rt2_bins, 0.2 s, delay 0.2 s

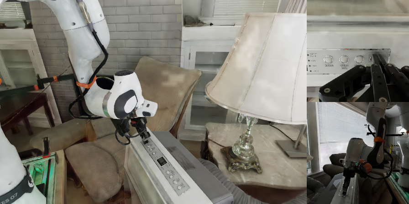R 454 144 269, 20 4 -98, -6 100 3, 0. Camera 240 -461 793, 35 82 -46, 91 -41 -2

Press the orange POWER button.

0 128 128 126 128 128 128 255
